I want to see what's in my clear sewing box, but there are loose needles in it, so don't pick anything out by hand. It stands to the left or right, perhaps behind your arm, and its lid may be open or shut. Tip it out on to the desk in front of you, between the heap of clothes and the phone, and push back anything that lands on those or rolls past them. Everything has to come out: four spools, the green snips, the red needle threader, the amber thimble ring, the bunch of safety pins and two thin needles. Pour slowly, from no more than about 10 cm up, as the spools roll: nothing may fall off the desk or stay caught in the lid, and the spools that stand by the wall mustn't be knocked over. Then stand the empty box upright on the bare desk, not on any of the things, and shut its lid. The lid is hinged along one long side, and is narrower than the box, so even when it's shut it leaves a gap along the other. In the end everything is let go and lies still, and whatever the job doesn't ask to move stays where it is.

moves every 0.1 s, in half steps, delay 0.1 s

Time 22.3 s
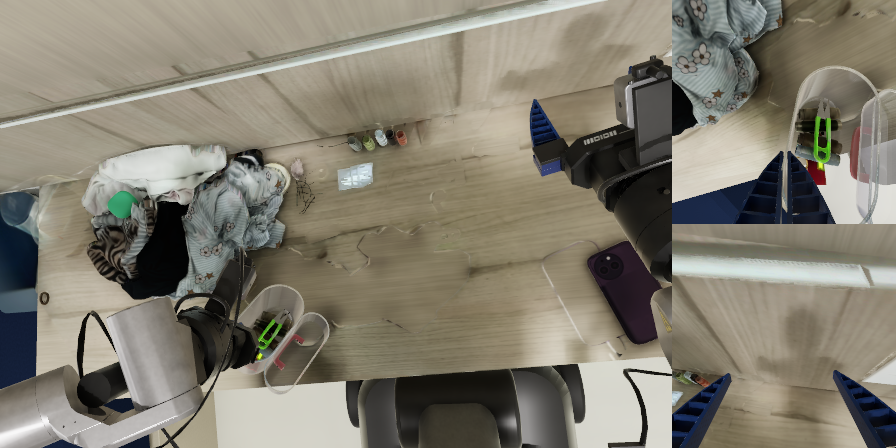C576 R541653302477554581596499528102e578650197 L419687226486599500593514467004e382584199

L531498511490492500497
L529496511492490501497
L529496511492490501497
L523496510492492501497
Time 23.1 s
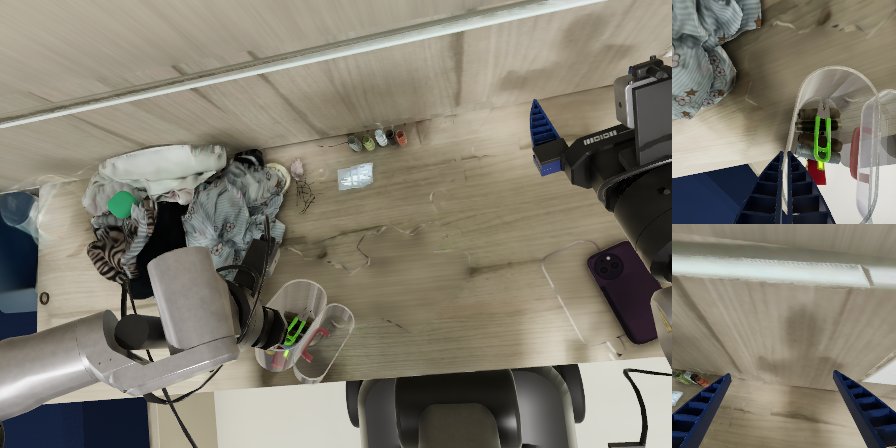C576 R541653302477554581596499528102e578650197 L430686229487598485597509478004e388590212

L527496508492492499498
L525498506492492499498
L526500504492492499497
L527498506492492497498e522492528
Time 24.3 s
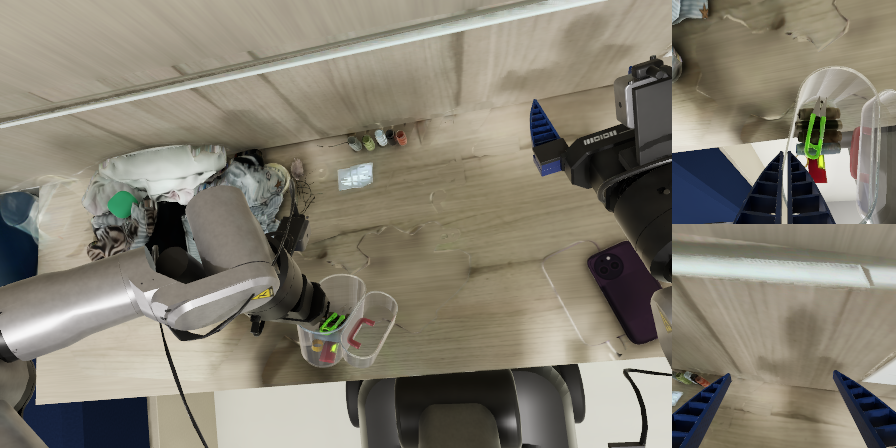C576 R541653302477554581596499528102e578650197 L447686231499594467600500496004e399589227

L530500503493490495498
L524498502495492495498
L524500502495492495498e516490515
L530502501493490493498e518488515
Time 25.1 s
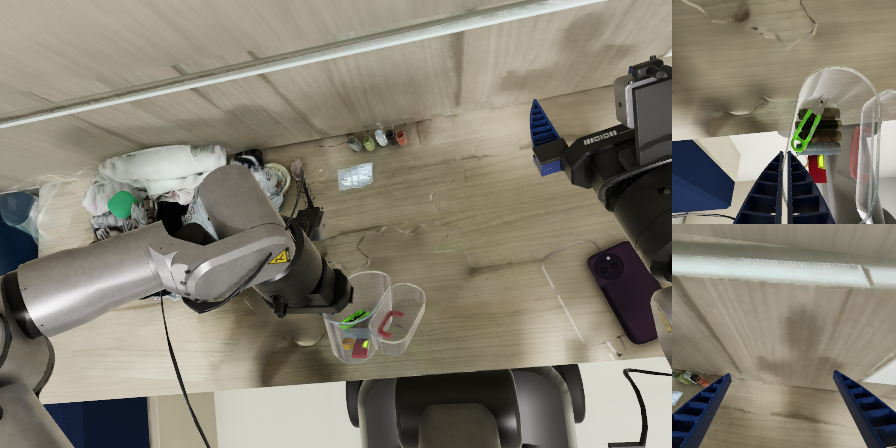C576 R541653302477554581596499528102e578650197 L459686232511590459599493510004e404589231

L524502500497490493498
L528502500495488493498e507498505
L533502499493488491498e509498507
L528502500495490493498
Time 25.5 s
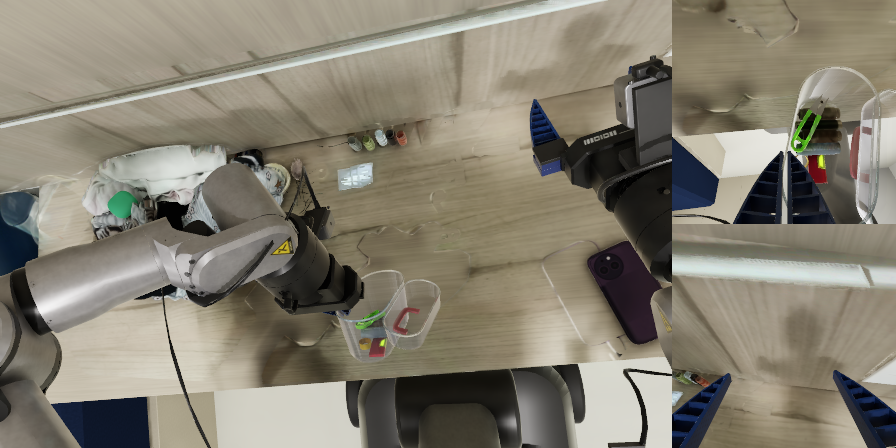C576 R541653302477554581596499528102e578650197 L464686232519588457598488518004e405591232

L528502500495490493498
L520502499497492493498
L522502499497490493498
L529502498495488491498
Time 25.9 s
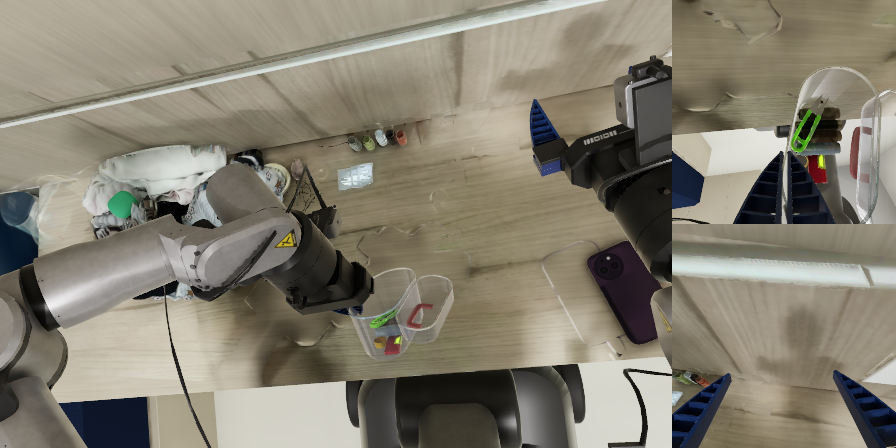C576 R541653302477554581596499528102e578650197 L469687232525586456596484524004e406592233

L533502499496488489498
L531502497498488489498e500502500
L529502498497488491498e502498502
L525504498497488491498
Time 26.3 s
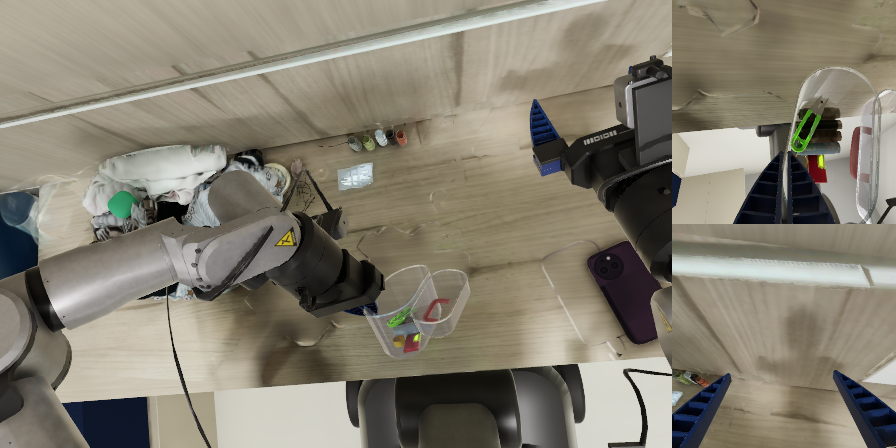C576 R541653302477554581596499528102e578650197 L475687232535583457592478533004e406594232

L529504498498486489498
L531504497498486488498
L531504497498486488498
L521502497497490491498
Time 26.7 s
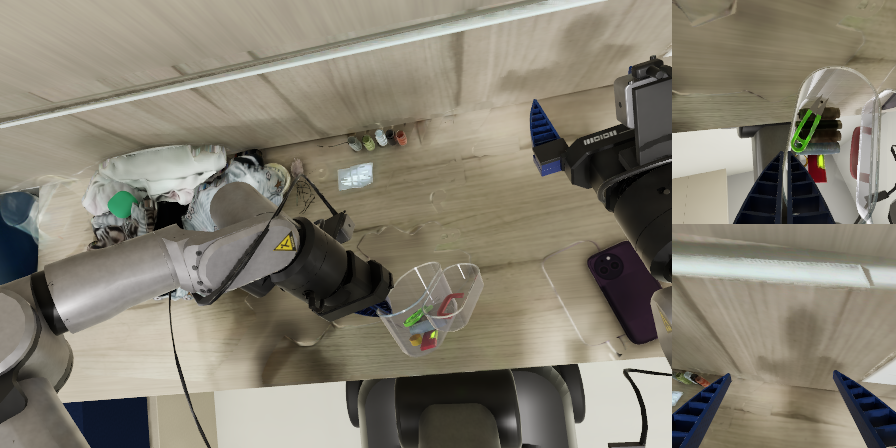C576 R541653302477554581596499528102e578650197 L481689232545580460587472541004e405595231

L521504495499488492498e496500497
L527504498502486490498e495498495
L521506495500486490498
L521504497500486490498
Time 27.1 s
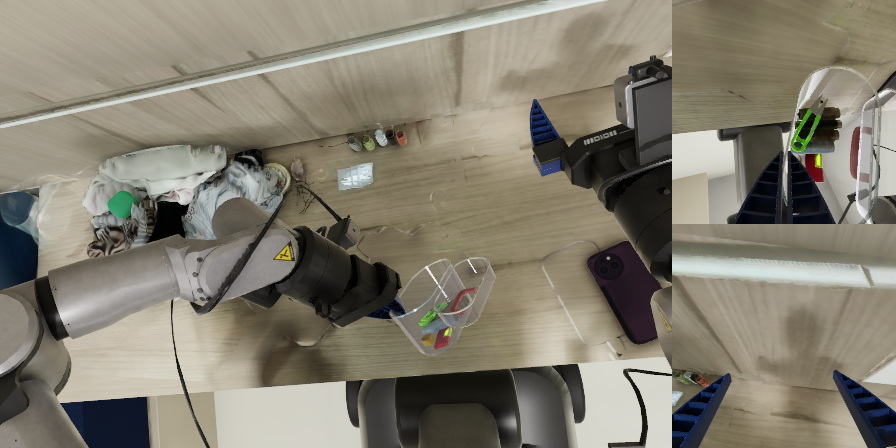C576 R541653302477554581596499528102e578650197 L486690232553577465581466548004e404596230

L515504496499490494498
L514502498501492492498
L516504499503490492498
L515506496501488492498e493502493
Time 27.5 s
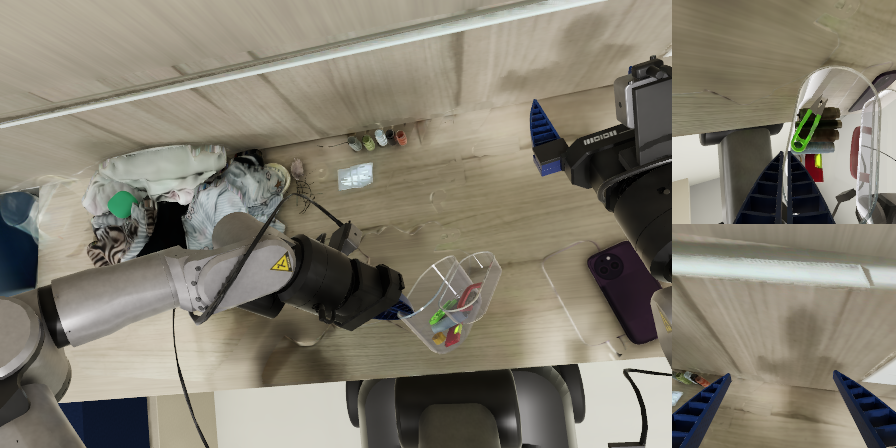C576 R541653302477554581596499528102e578650197 L489691232560574470575461554004e402599228

L513506496501490492498
L509506495501490494498
L511504496501490494498
L505504495
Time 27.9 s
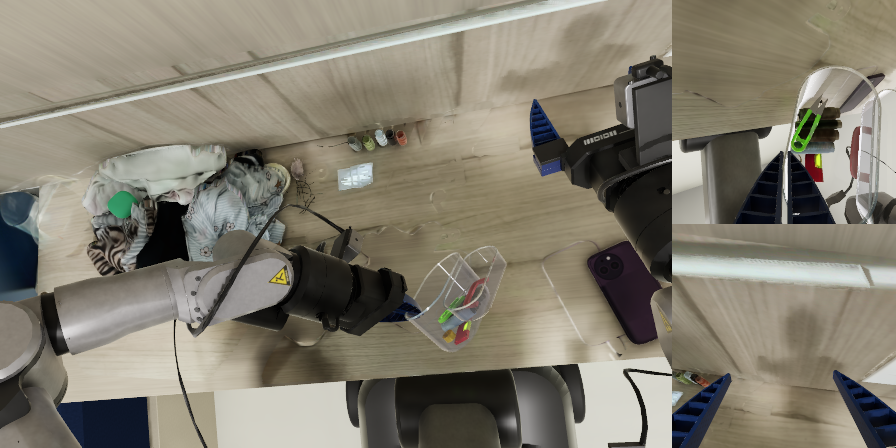C576 R541653302477554581596499528102e578650197 L492692232566571476569457558004e401600227

L503506496500496498498
L504506499503494496498
L507506497503492494498
L507508497503492494498
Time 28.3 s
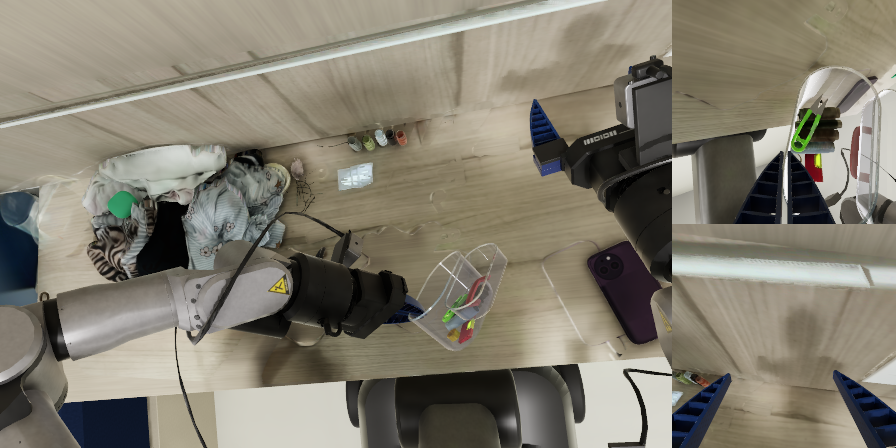C576 R541653302477554581596499528102e578650197 L493693232569570480565454561004e399601225

L507508497503492494498
L507506497503492496498
L507506497501494496498e497506495
L505504497501496496498
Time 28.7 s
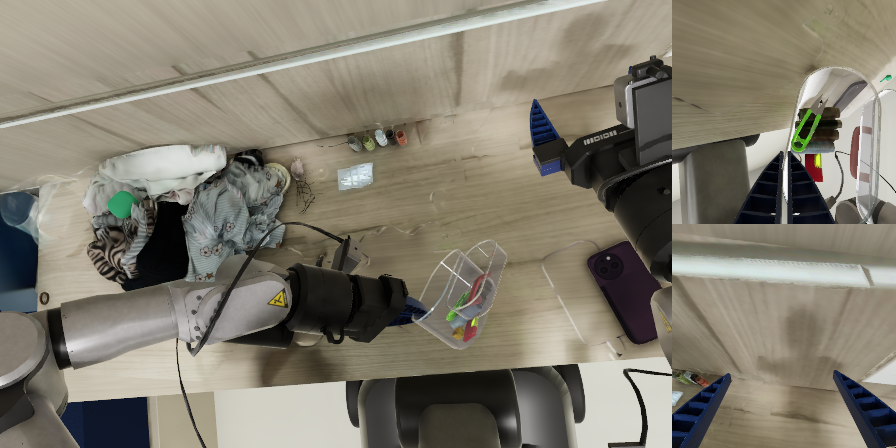C576 R541653302477554581596499528102e578650197 L495694232572568485560450563004e398603223

L502506498501494496498
L505508497503492496498
L504508499503492496498
L503504496
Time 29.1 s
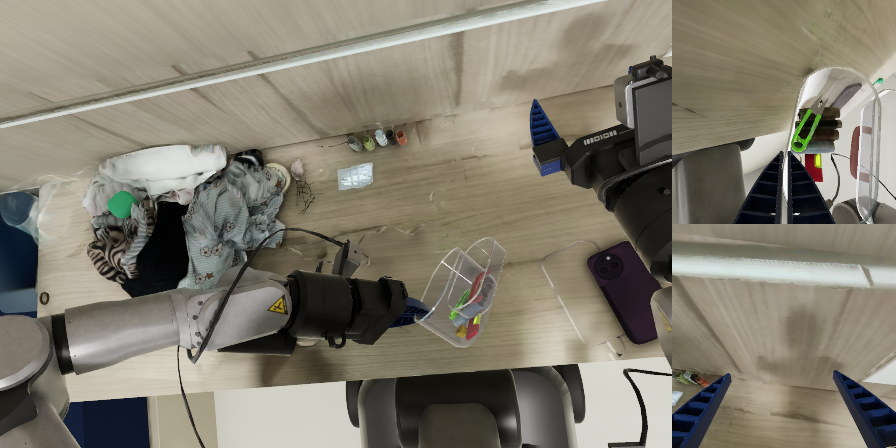C576 R541653302477554581596499528102e578650197 L495695232574566489556448565004e397605222

hold
hold
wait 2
L500500500499496496498
L500502500497492493498
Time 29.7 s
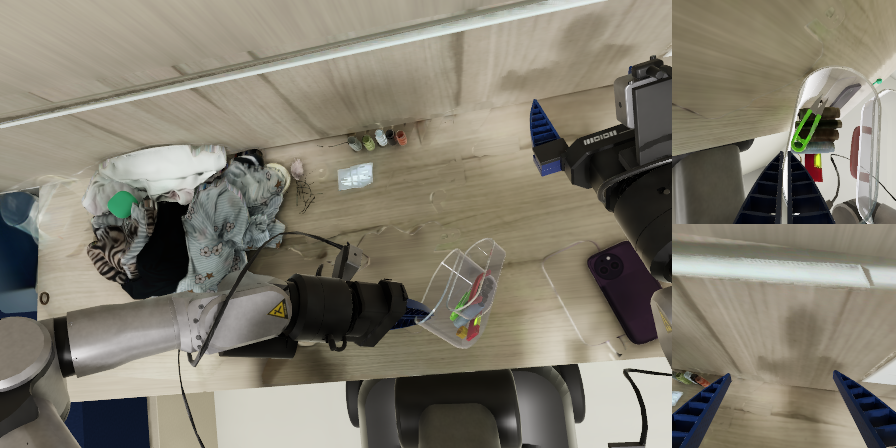C576 R541653302477554581596499528102e578650197 L496696231575565491554447565004e397606221

L498504498489484490498
L500502498488480486498
L500502498488478484498
L502498498488480484498
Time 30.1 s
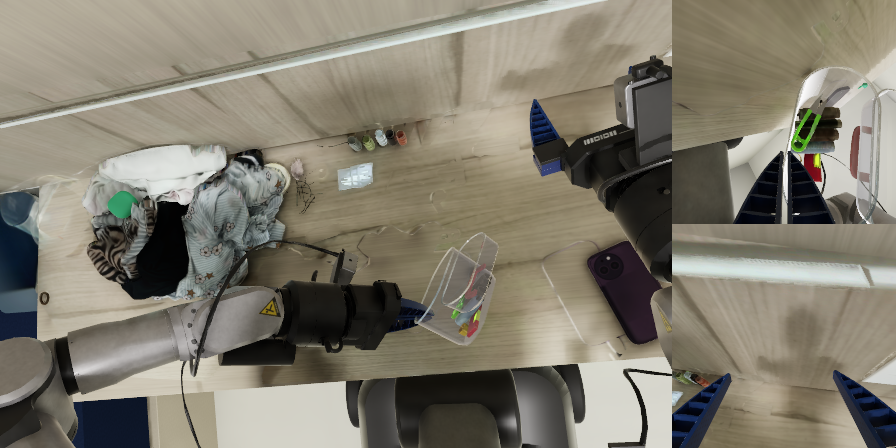C576 R541653302477554581596499528102e578650197 L496696231581559495543447573004e394612214

L502494500488482486498
L500492502490484488498
L500492502492486489498
L500494500492488489498
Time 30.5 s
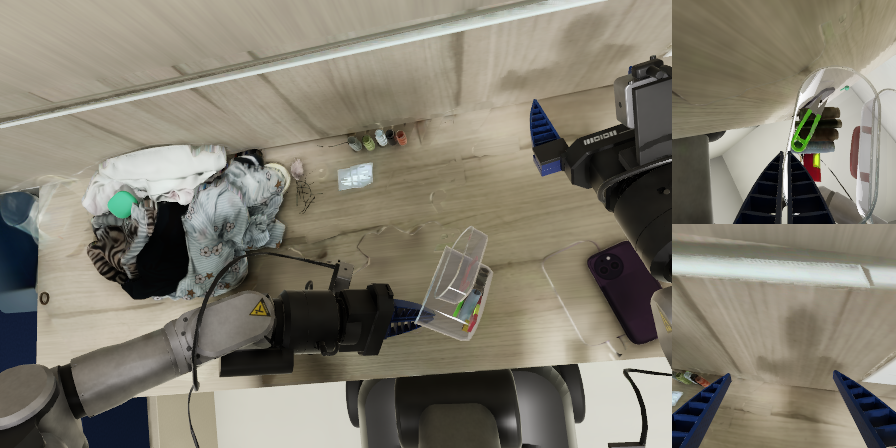C576 R541653302477554581596499528102e578650197 L496695231586551501529449581004e392617206

L498494500492488489498
L500492502490488488498
L500490502490488488498
L500490502492490489498
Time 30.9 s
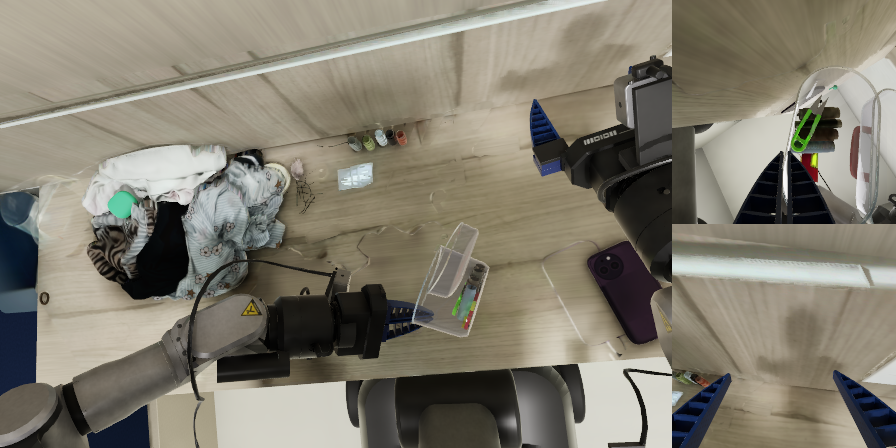C576 R541653302477554581596499528102e578650197 L496693232589545505518453586004e391621200

L498492500492490489498
L498490502490490488498
L496490499490492488498
L496490501490492488498
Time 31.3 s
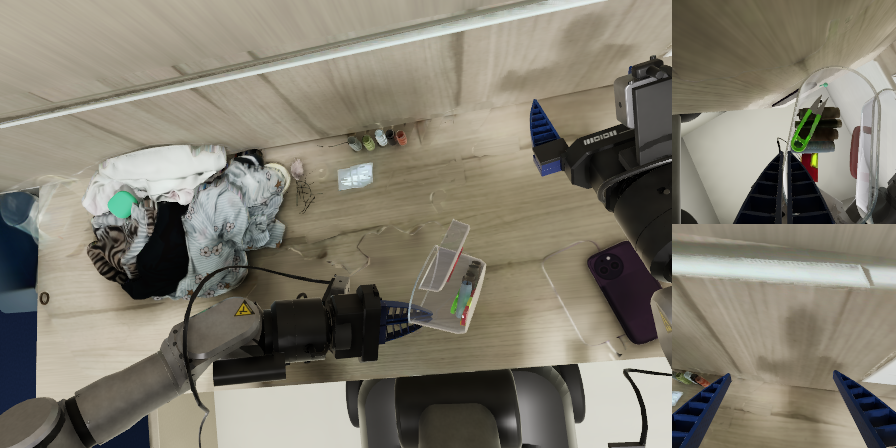C576 R541653302477554581596499528102e578650197 L496691232592538508509458590004e390623195

L496490501490492488498
L495488503490494488498
L495488503490494488498
L493488503490494488498
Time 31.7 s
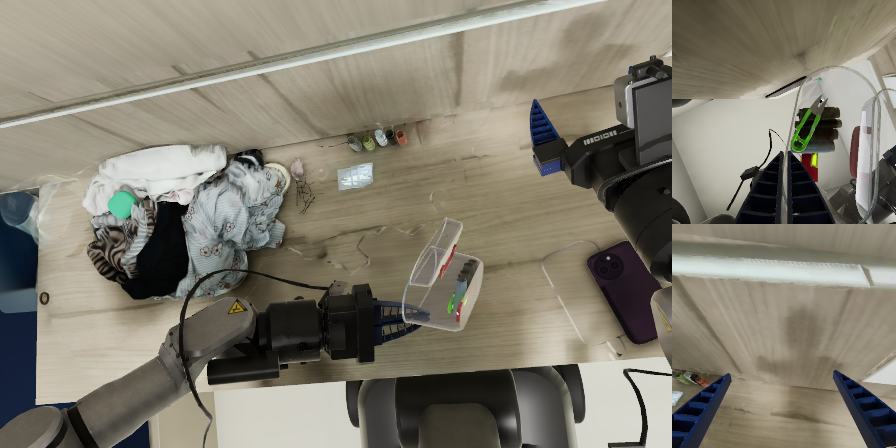C576 R541653302477554581596499528102e578650197 L495689232594532510502464593004e391625192

L494486501490494488498
L493486503490496488498
L491486503490498486498
L489486504488496486498
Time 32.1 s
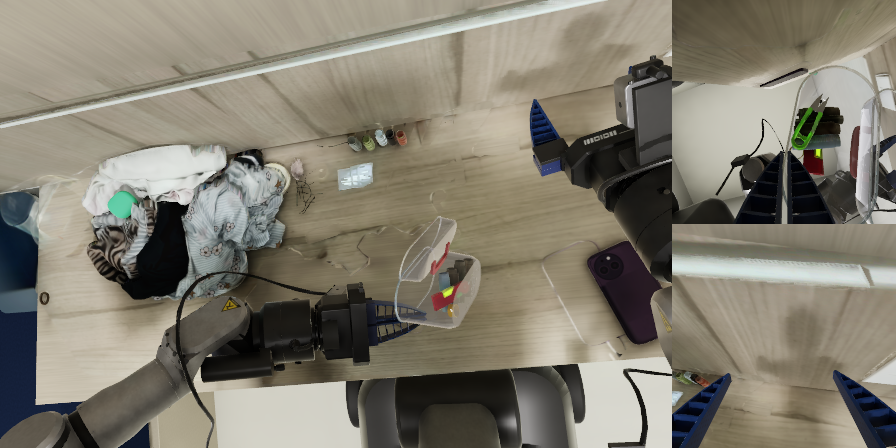C576 R541653302477554581596499528102e578650197 L494687232596525510497472596004e391626191

L487482506484498485498
L485478504482500483498
L481470505480502483498
L477464504475504482498
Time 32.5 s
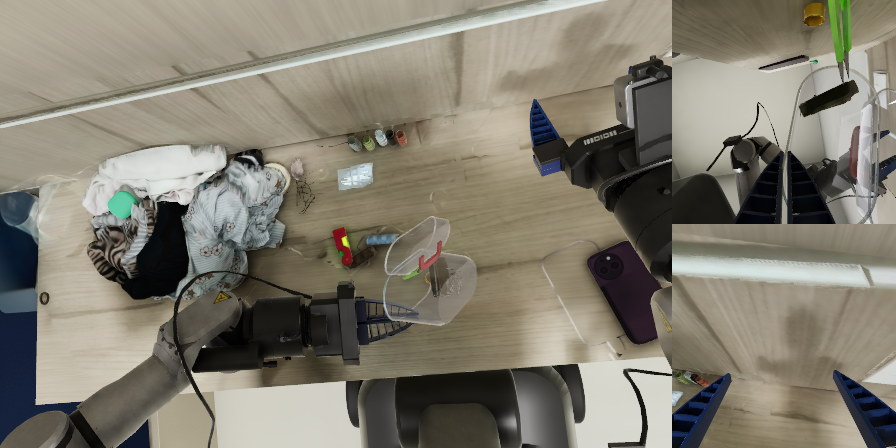C576 R541653302477554581596499528102e578650197 L491683232599515508494485599004e392627191

L473458504472506483498
L469458501472508485498
L470456499474510484498
L469454501474510484498e500494512
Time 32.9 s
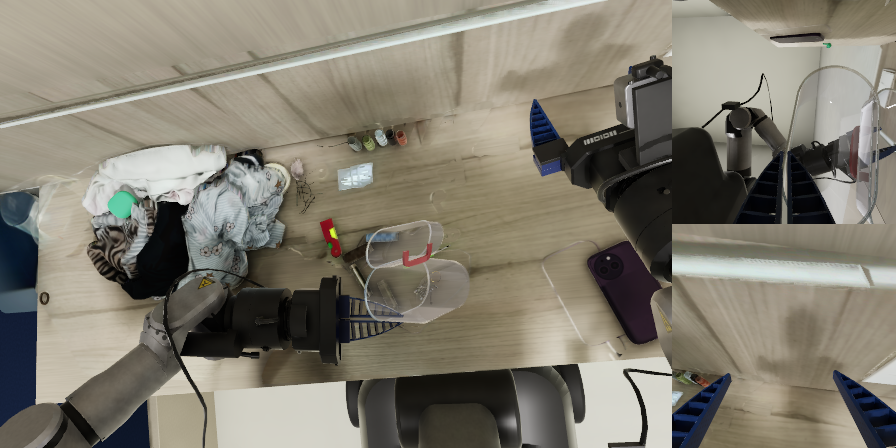C576 R541653302477554581596499528102e578650197 L486674232600504501499506600004e391625194

L471454502474510486498
L471454504474510486498
L469466503476512486498
L469476501478512486498
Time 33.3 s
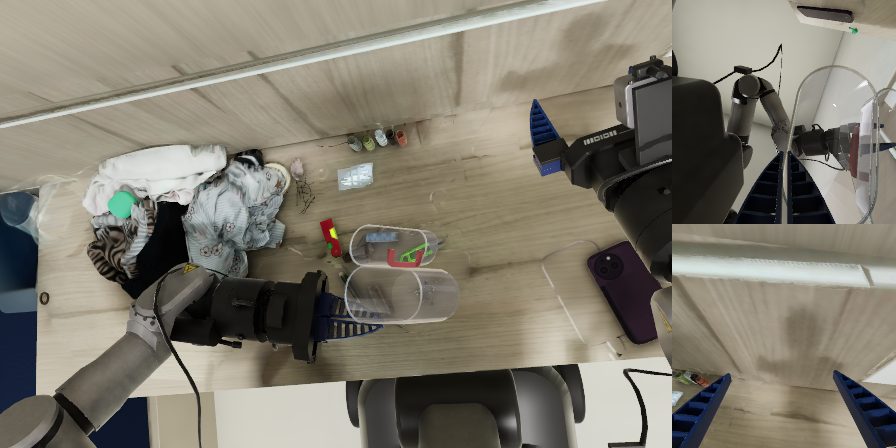C576 R541653302477554581596499528102e578650197 L480665232599493492509526596004e391623198

L481486503483508491498e511494534
L488494502491506494498e509490534
L492500499494504497498
hold
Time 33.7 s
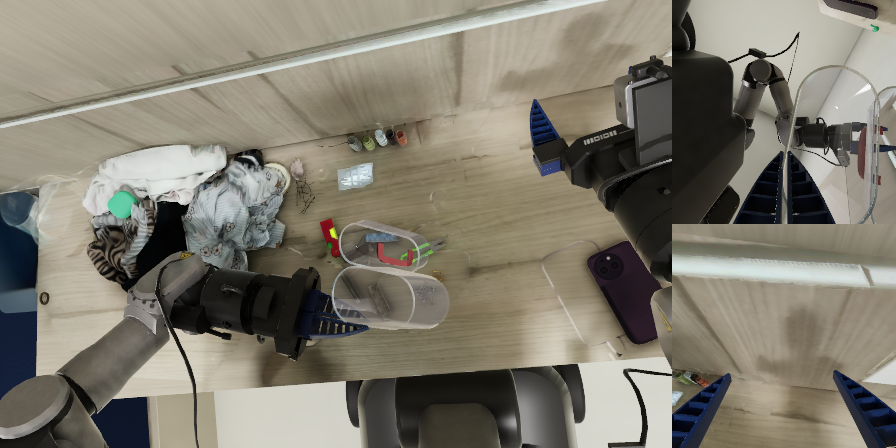C576 R541653302477554581596499528102e578650197 L476663232598486487517536592004e393623203

hold
hold
hold
hold
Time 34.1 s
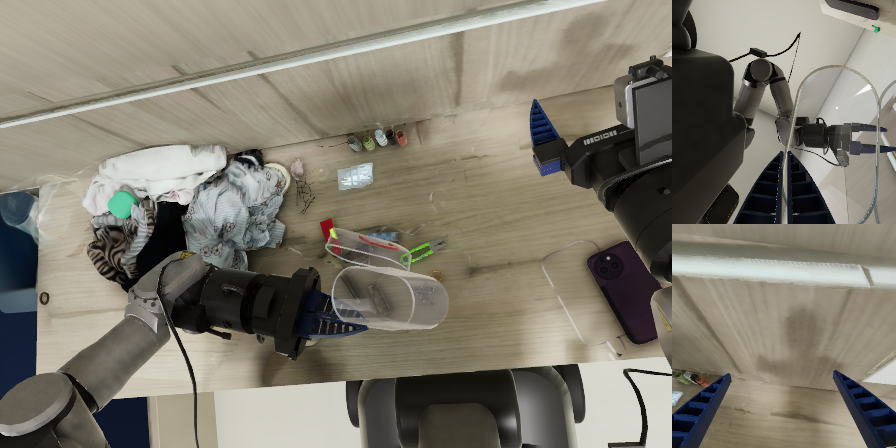C576 R541653302477554581596499528102e578650197 L476663232598486487517536592004e393623203

hold
hold
hold
hold
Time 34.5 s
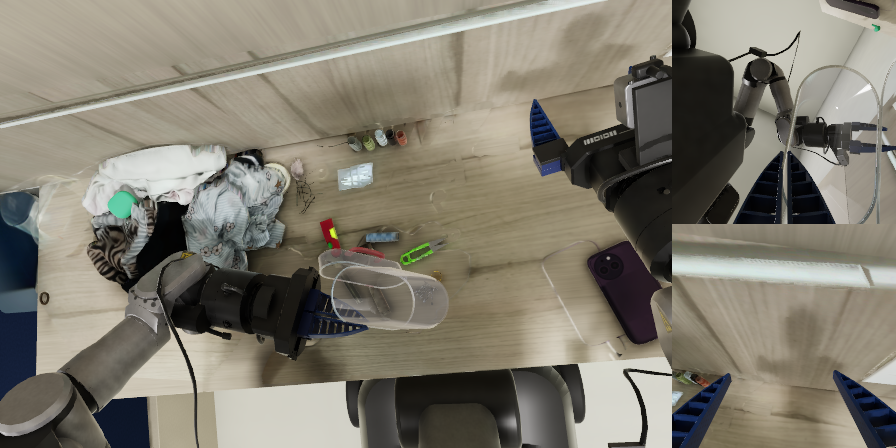C576 R541653302477554581596499528102e578650197 L476663232598486487517536592004e393623203

hold
L500500502507488505498
L501500504515476510498
L500500502516470513498
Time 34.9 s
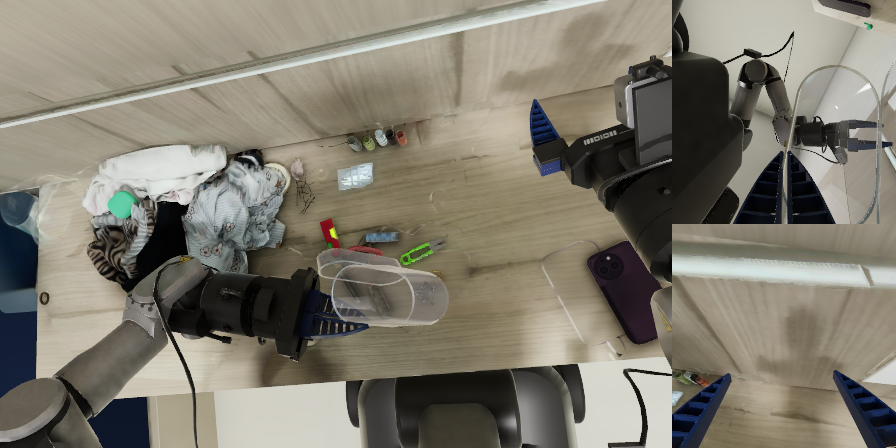C576 R541653302477554581596499528102e578650197 L476663232599488493511533594004e391621200

L500500502516468513498
L499502504516468515498
L499502506518468517498
L501502506518468517498
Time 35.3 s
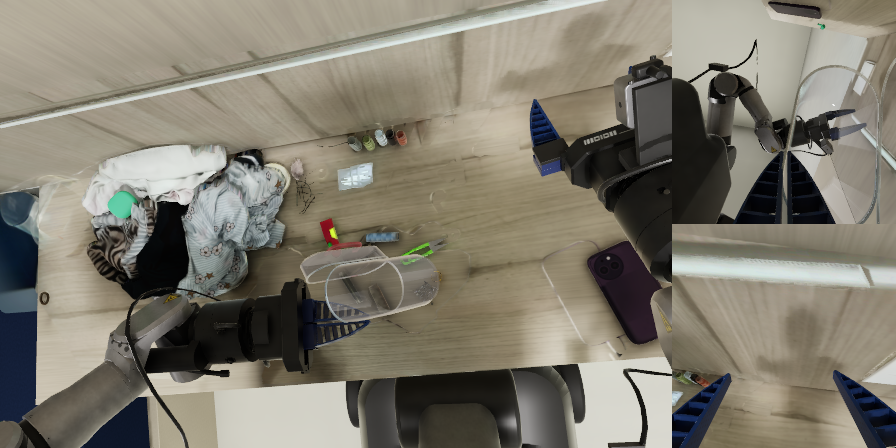C576 R541653302477554581596499528102e578650197 L477664234599498515485520597004e385615190

L501504504516470517498
L503506507513472520498
L504506511514472525498
L506504513514474527498
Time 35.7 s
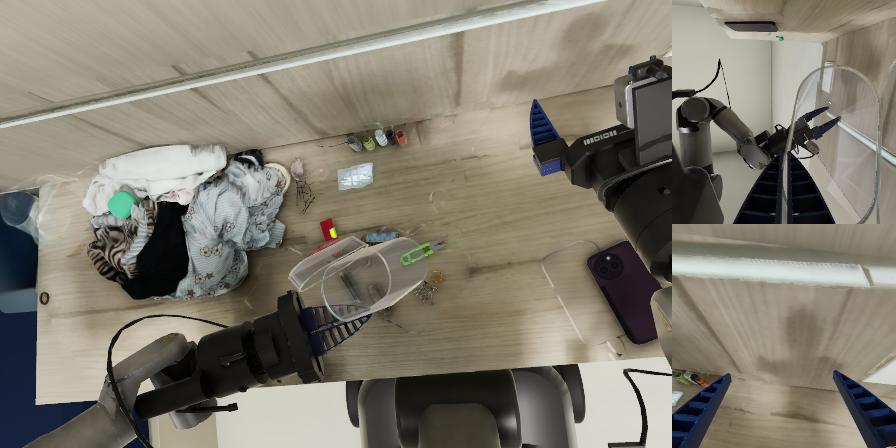C576 R541653302477554581596499528102e578650197 L477665236593509537463503593004e382610180

L506506513512476526498
L508508515512478528498
L509508518509478530498
L511506522507482532498
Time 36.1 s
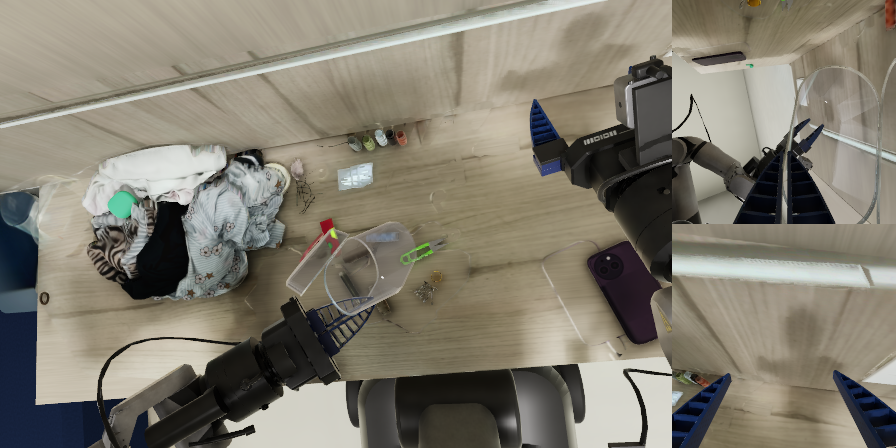C576 R541653302477554581596499528102e578650197 L478667240581523554449484584004e382610170

L508508524505486531498
L505502517505492521498
L508502515503502519498
L509508518500512526498
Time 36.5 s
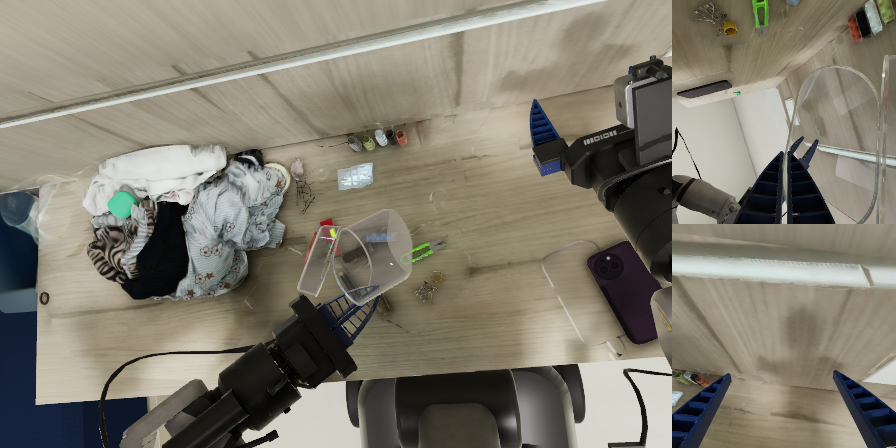C576 R541653302477554581596499528102e578650197 L480670243571537560447472580004e385615162

L511504520500524528498
L510502516496530524498
L507504517496534526498
L505506517496534526498
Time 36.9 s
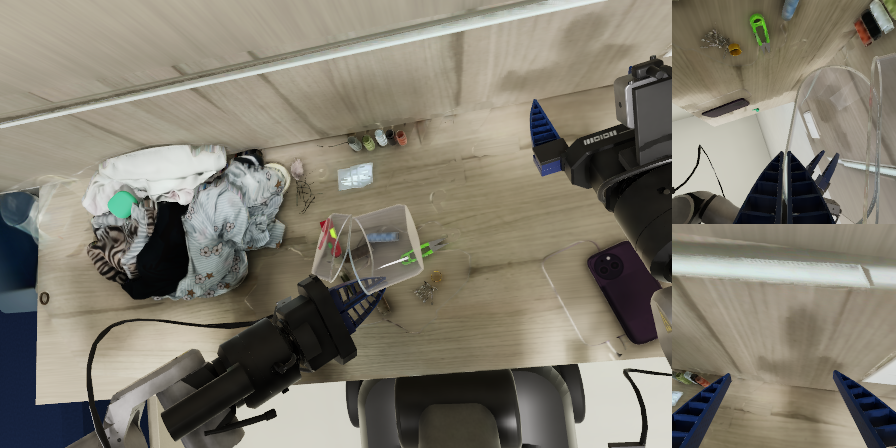C576 R541653302477554581596499528102e578650197 L482672246572551547466467588004e382609178

L505506521500534526498
L504506523502534527498
L504506523502534527498
L504506525504534527498
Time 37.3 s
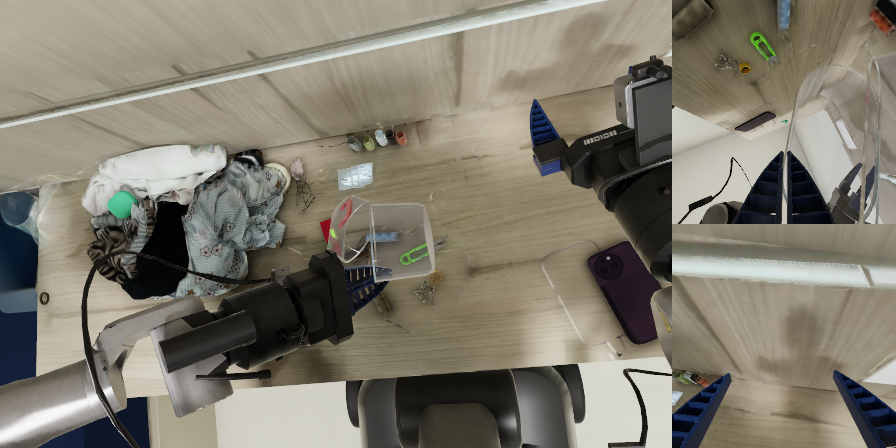C576 R541653302477554581596499528102e578650197 L483674249571564528494465594004e383594202

L506508525504532527498
L506508523504532527498
L509508522508532526498
L508506524508532524498e532504541
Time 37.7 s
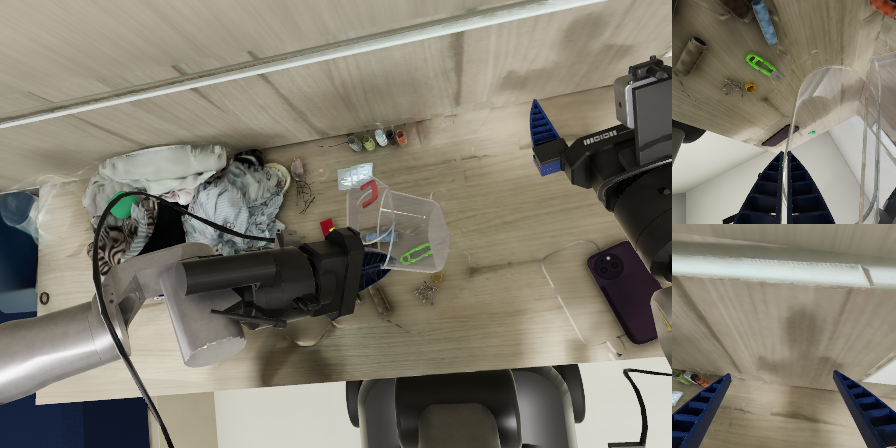C576 R541653302477554581596499528102e578650197 L484676253563577514523465591004e391586218

L508508524508532524498e534508540
L512506528511532522498
L512508526513532520498
L512506528515532521498
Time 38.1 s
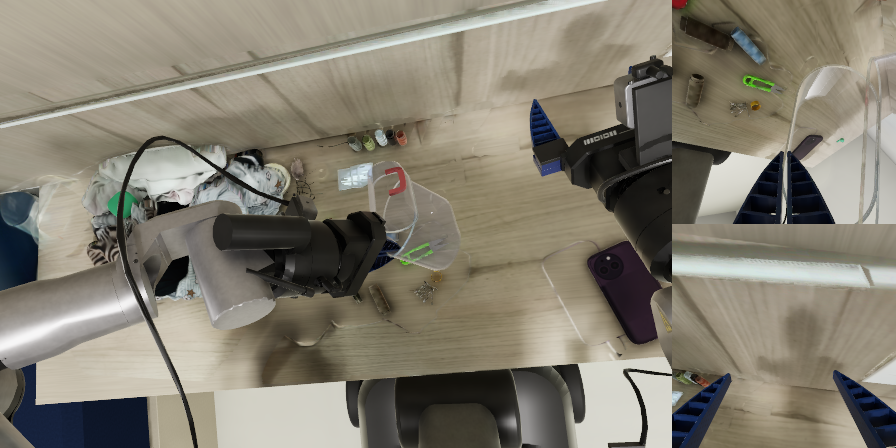C576 R541653302477554581596499528102e578650197 L486678257551586506549465580004e399587226

L510508528515532521498
L510508528515532521498
L508512528517532519498
L508512528518532517498
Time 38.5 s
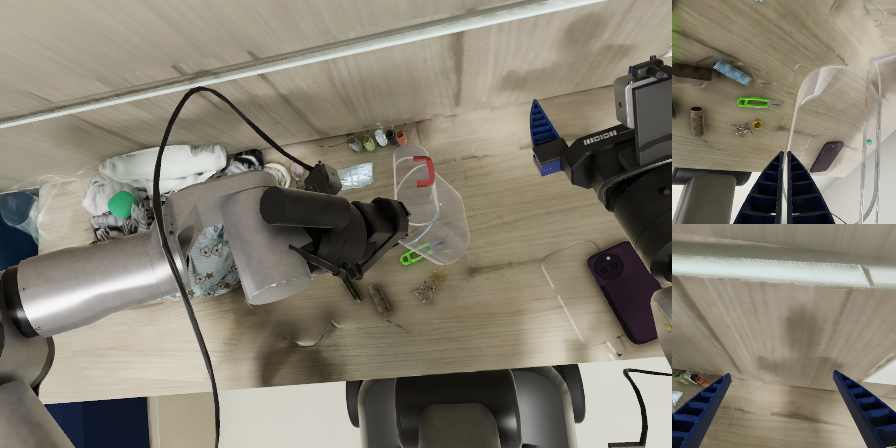C576 R541653302477554581596499528102e578650197 L488680262540591504571466562004e407586233

L503506519510520512498
L505506519513520510498
L506510523516526513498
L505506517513518510498
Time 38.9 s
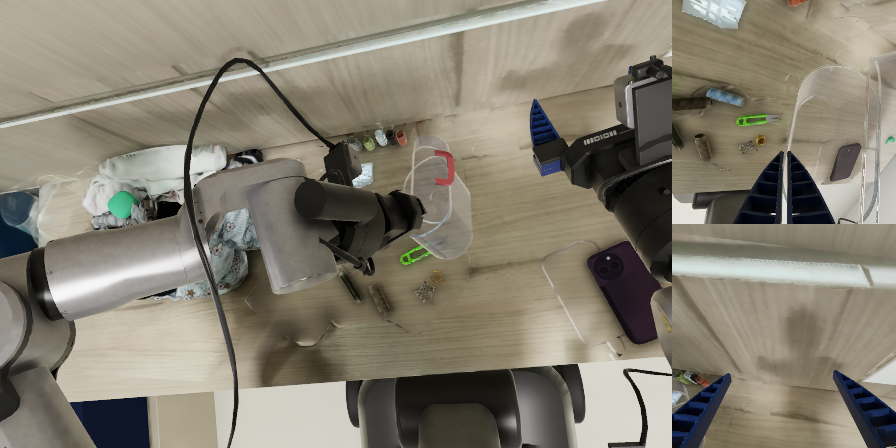C576 R541653302477554581596499528102e578650197 L490682265533594507583468545004e413586237

L503506519513518510498e515508508
L502508523515524510498e517512509
L509508520513520508498
L505506519513516506498
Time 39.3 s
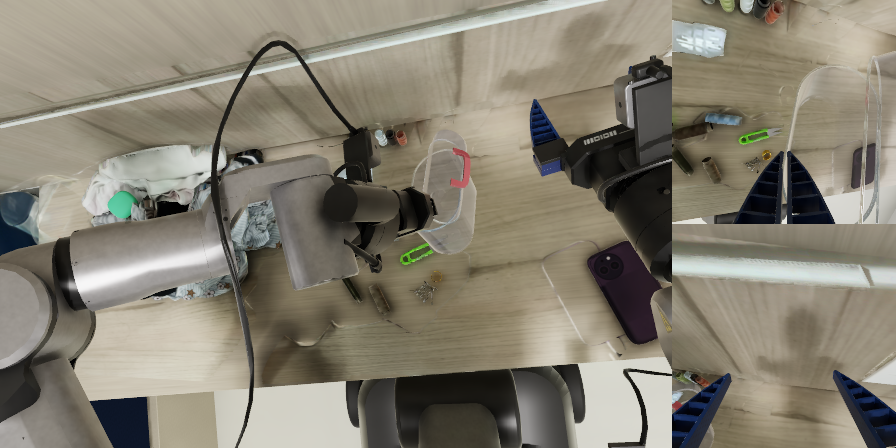C576 R541653302477554581596499528102e578650197 L491684269528595511591470529004e417587240

L505506519513518506498
L505506519513518506498
L504504515511514506498
L502504514509514506498
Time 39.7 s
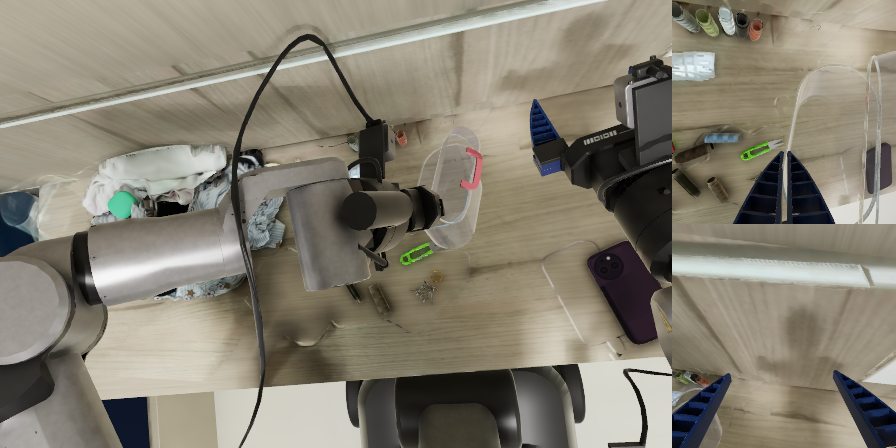C576 R541653302477554581596499528102e578650197 L492686272526595515595472516004e420588241

L504504515510514504498
L504504515510512504498
L502504512508510503498
L502502512508510503498
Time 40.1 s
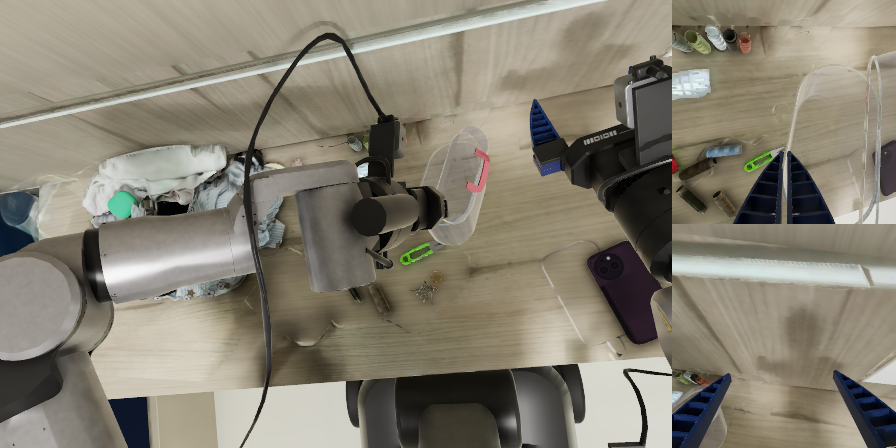C576 R541653302477554581596499528102e578650197 L493687274525595518596473505004e422588242

L502502512508510503498
L500500510506506503498
L500500510506506501498e498510500
L500500512508508501498e496512497
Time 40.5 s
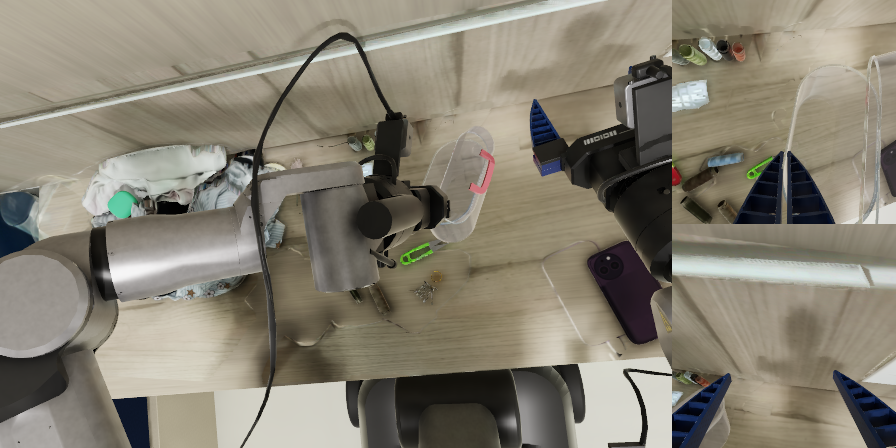C576 R541653302477554581596499528102e578650197 L494687276525595521597475499004e423589242

L500504510506508501498
L500504510506508503498
L502502511508508501498
L502504511508508501498
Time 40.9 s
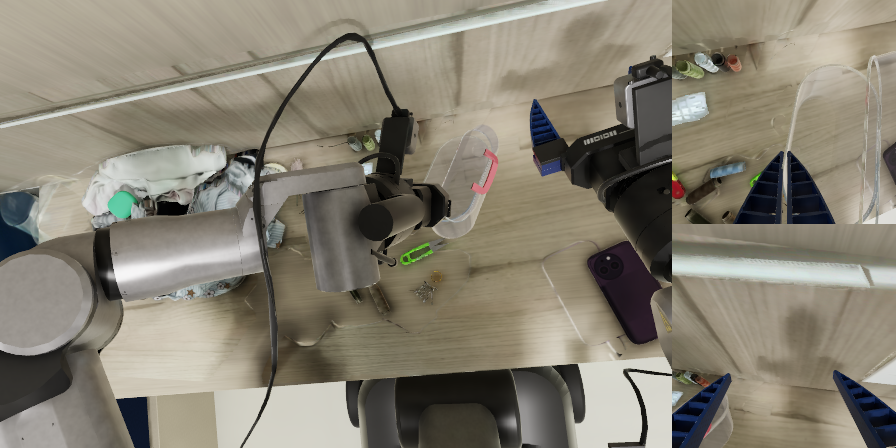C576 R541653302477554581596499528102e578650197 L494688278526594523597476492004e423590242

L501504508506510501498
L501504508506508503498
L499502506
hold
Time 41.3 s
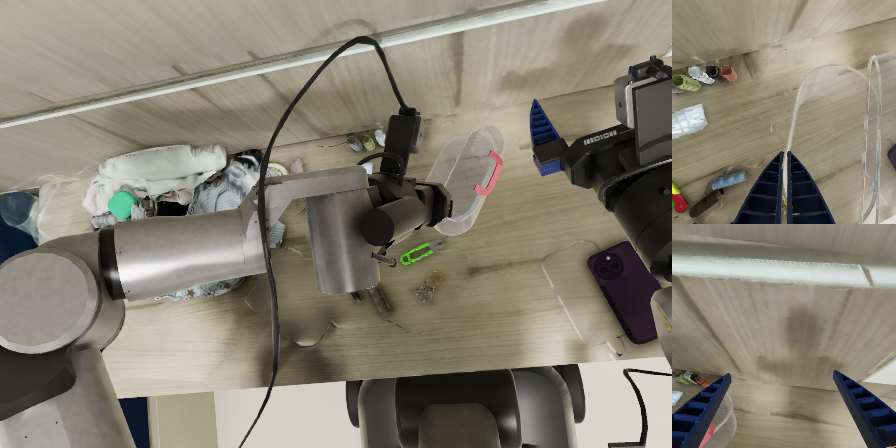C576 R541653302477554581596499528102e578650197 L495689279526593525596477486004e423591242

L497500504
L497500504
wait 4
L502504511506512501498
L507510519514524502498
L509510520512520500498
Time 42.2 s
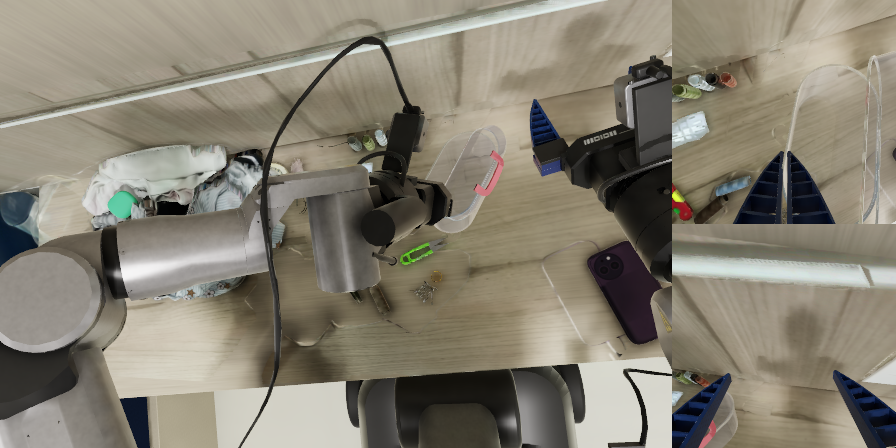C576 R541653302477554581596499528102e578650197 L495689281527592528595479479004e424591242

L510514516512520500498
L511514520516524501498
L508514513512522500498e493526495
L508514515512522500498e491528494
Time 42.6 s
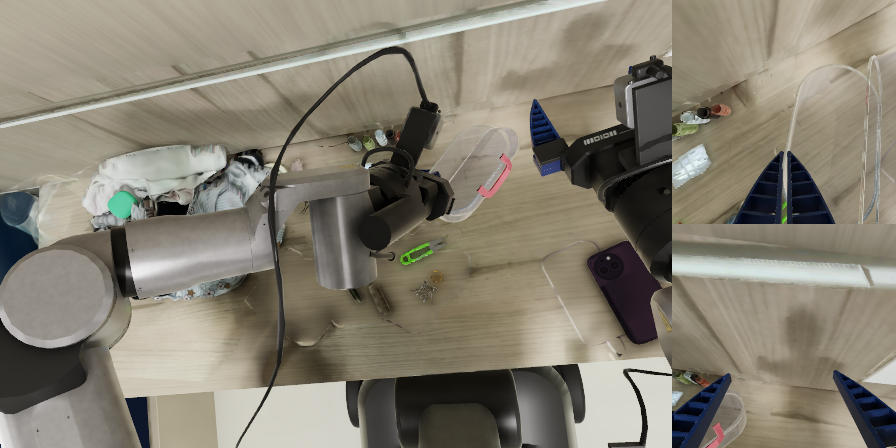C576 R541653302477554581596499528102e578650197 L497691285531589533590483461004e424593242

L511512520514524498498
L510510516512520498498
L508514515512522498498
L511516518514528498498
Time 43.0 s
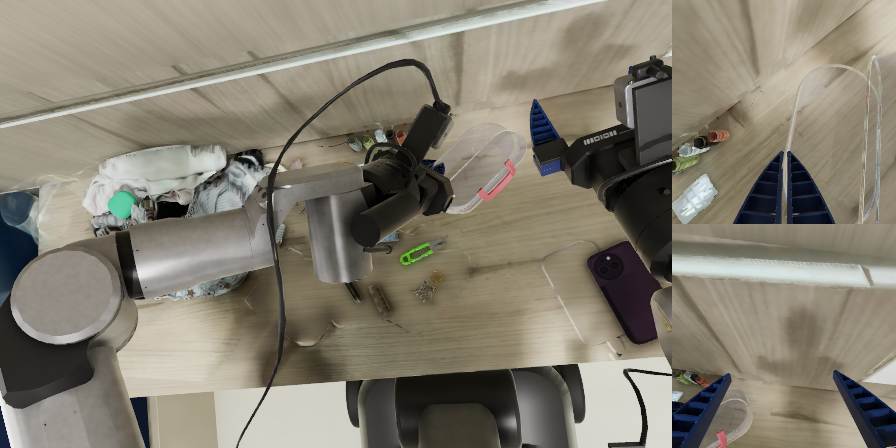C576 R541653302477554581596499528102e578650197 L499693289538585536582487445004e423597241

L506512513511520498498
L506514511511522498498e495522493
L508518515512532498498e499524496
L505514509507518497498
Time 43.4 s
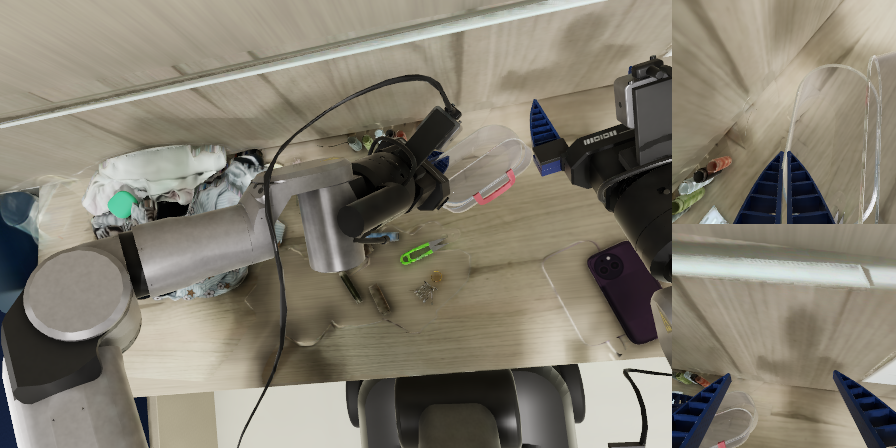C576 R541653302477554581596499528102e578650197 L501695293545582536569493428004e423599241

L502518502
L503528496
L503522496
L499520496
